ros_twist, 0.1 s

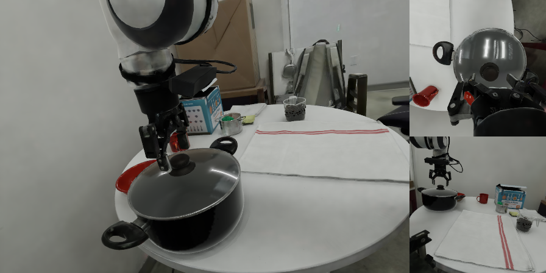R 567 306 154, 0 0 -100, -57 82 0, 88. Camera 188 457 362, 79 -48 -39, -58 -78 -22

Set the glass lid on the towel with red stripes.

twist: {linear: {x: -0.004, y: -0.001, z: -0.002}, angular: {x: 0.00, y: 0.00, z: 0.00}}
gripper: {position: 0.088}
